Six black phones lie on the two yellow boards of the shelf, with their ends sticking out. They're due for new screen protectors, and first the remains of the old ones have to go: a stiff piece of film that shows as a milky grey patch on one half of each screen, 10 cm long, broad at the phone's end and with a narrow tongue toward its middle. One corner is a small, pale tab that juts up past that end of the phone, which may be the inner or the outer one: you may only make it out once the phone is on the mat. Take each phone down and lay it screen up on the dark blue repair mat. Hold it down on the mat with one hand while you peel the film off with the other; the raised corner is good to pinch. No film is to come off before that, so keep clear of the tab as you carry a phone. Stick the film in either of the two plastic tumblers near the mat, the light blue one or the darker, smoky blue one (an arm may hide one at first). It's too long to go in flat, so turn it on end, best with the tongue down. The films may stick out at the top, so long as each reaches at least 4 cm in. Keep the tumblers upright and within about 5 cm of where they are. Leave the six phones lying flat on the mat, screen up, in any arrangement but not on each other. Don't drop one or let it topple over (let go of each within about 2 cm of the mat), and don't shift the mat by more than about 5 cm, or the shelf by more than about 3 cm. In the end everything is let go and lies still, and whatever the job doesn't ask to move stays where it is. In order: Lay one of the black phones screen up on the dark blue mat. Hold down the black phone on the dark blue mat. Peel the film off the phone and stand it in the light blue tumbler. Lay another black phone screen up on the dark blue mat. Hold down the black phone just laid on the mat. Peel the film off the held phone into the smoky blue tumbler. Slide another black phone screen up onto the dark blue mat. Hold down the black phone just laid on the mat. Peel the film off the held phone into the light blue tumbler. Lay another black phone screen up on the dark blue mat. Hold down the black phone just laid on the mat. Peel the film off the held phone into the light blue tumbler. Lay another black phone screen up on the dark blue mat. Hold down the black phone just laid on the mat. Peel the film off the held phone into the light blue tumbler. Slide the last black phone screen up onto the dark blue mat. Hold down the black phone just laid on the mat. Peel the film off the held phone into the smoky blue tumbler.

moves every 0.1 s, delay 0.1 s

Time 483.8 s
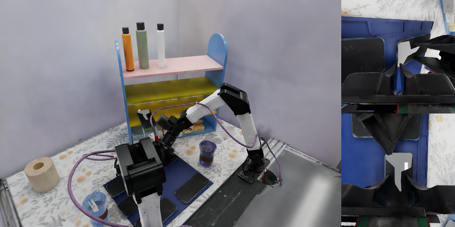C533 R488685422443566451434499575039 L479686409524571567554433551004

R532548502502503480500 L501469501
R532548502502503480500 L500467500
R532548502502503480500 L496466497
R532548502502503480500 L493464495
R532548502502503480500 L490465495503501501499
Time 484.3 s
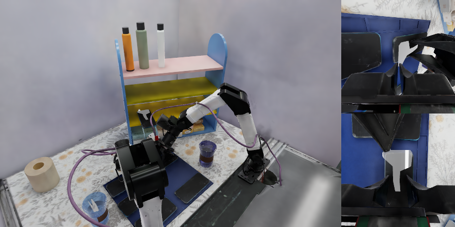C533 R488685422443566451434499575039 L479680408524573564553435554002

R532548502502503480500 L488467494504501501499
R532548502502503480500 L489471495504501501499
R532548502502503480500 L493474497504502500499
R532548502502503480500 L497476501505503500499
R532548502502503480500 L499477503506503500499
